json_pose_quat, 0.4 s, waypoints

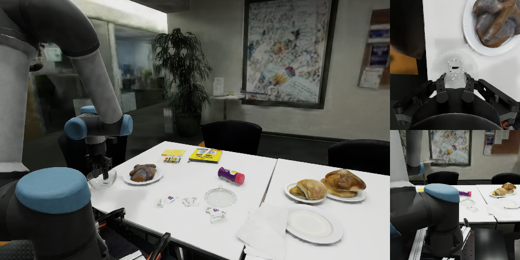R 327 399 56, -1 -1 -100, 21 -98 1, 47. Camera -164 -453 512, 79 55 -28, 57 -82 -2
{"arm": {"position": [0.327, 0.399, 0.056], "rotation": [0.004, 0.994, 0.105, -0.005], "gripper": 0.047}}

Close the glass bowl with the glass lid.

{"arm": {"position": [0.309, 0.395, 0.100], "rotation": [0.001, 0.994, 0.106, -0.001]}}
